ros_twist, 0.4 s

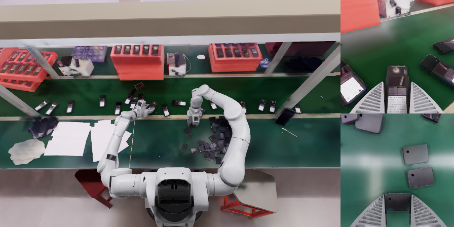R 511 -148 15, -8 0 -100, -1 100 0, 46. L 673 189 19, 65 -40 -64, -51 -86 1, 48. Camera -114 -4 1269, 50 2 -86, 0 -100 -3

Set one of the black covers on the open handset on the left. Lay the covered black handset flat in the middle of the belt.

right_twist: {linear: {x: -0.002, y: 0.023, z: 0.068}, angular: {x: 0.01, y: 0.01, z: -0.34}}
right_gripper: {position: 0.035}
left_twist: {linear: {x: -0.043, y: -0.024, z: 0.076}, angular: {x: 0.01, y: 0.00, z: -0.34}}
left_gripper: {position: 0.034}
